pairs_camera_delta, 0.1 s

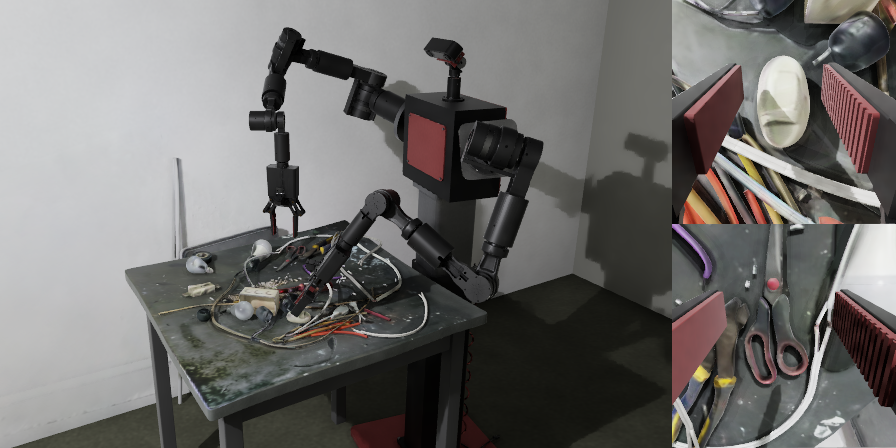R -163 28 2094, 0 94 34, -96 -10 28, 64. L -100 219 1750, -56 75 35, 13 -34 93, 48. Camera 850, 0 -94 -34

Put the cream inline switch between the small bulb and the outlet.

R: position x=+0 y=+0 z=+0 rotation rx=+0.0 ry=-0.1 rz=+0.0 grip=+2 | L: position x=+0 y=+5 z=+2 rotation rx=-0.1 ry=+0.2 rz=+0.0 grip=+2
